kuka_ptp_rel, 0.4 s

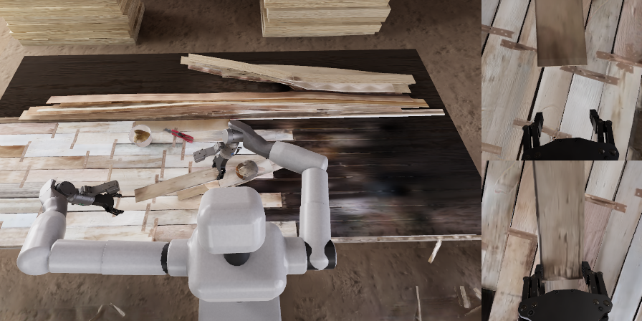R joints 87 10 -96 -68 30 34 65, 428 92 114, -12 34 -93, 95 32 0, 61. L joints -2 106 41 -78 -51 -21 -65, 290 513 91, 16 -47 -87, -95 -31 0, 71. Camera -151 -12 1224, 50 -1 -87, -2 -100 0

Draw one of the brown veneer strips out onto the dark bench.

R: PTP_REL {A1 3.10, A2 0.54, A3 -2.46, A4 -0.67, A5 3.95, A6 -0.61, A7 -0.61}
R: GRIP(35.0)
L: PTP_REL {A1 -0.35, A2 0.66, A3 0.17, A4 -0.19, A5 -0.56, A6 0.00, A7 -0.43}
L: GRIP(72.4)
